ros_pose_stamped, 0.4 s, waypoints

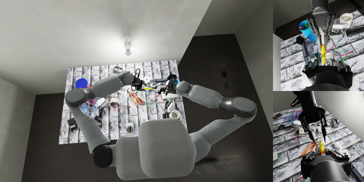R 467 -97 220, 30 64 -71, 91 -42 0, 16. L 478 -57 214, 2 -54 -84, -93 30 -22, 38. Camera 53 41 1354, 33 -1 -94, -7 -100 -1
right_pose: {position: {x: 0.4674, y: -0.0974, z: 0.2202}, orientation: {x: -0.779, y: -0.498, z: -0.323, w: 0.205}}
right_gripper: {position: 0.0159}
left_pose: {position: {x: 0.4784, y: -0.0573, z: 0.2143}, orientation: {x: 0.542, y: -0.791, z: 0.239, w: 0.150}}
left_gripper: {position: 0.0382}

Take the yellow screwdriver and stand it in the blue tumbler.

right_pose: {position: {x: 0.4733, y: -0.1177, z: 0.2335}, orientation: {x: -0.769, y: -0.533, z: -0.297, w: 0.190}}
right_gripper: {position: 0.0000}
left_pose: {position: {x: 0.4827, y: 0.0285, z: 0.2284}, orientation: {x: 0.514, y: -0.830, z: 0.181, w: 0.118}}
left_gripper: {position: 0.0386}
